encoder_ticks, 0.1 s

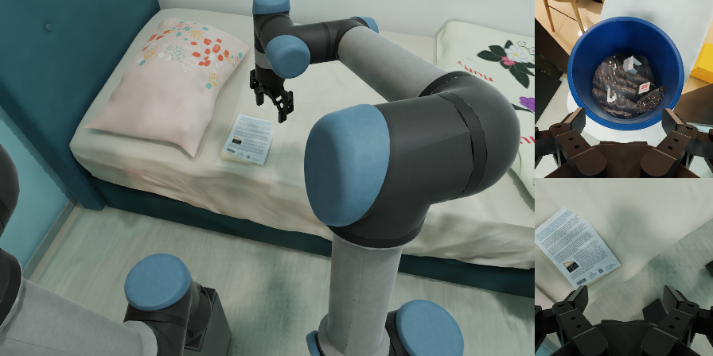R joints -155 -73 88 -105 -90 64, 496 123 239, 0 -1 -100, -63 -78 1, 83. L joints -80 -77 72 -110 -84 -12, -266 897 442, -16 39 -91, 92 38 0, 85. Camera -194 1 864, 59 11 -80, 19 -98 0
280,1220,3044,856,1020,2772,83,1132,1177,2870,796,1090,1910,85

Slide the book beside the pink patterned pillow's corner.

277,1200,3048,872,1020,2769,85,1132,1177,2870,796,1090,1910,85
